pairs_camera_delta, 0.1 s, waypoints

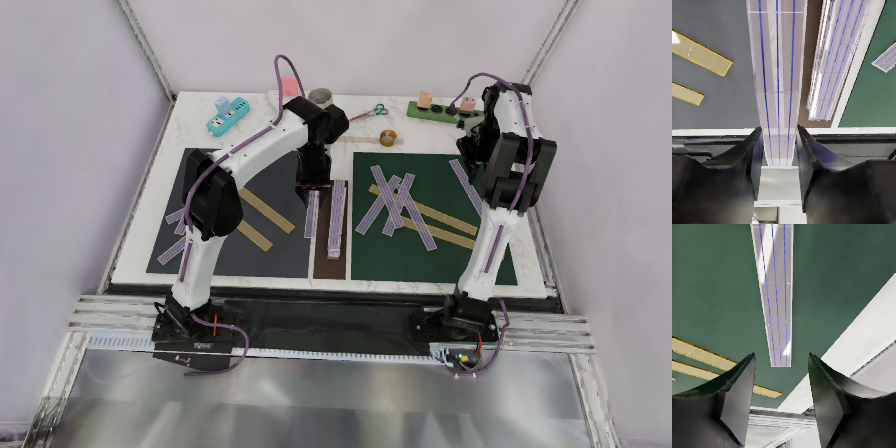R 392 -131 986, 0 50 86, 96 -23 13, 44. L -56 -57 890, 0 50 86, 100 6 -3, 27. Camera 866, -1 -49 -87

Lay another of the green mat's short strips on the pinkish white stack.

R: position x=-2 y=+4 z=+8 rotation rx=+0.2 ry=+0.4 rz=+0.3 grip=+1 | L: position x=+10 y=+0 z=+0 rotation rx=+0.2 ry=+0.1 rz=-0.2 grip=-10
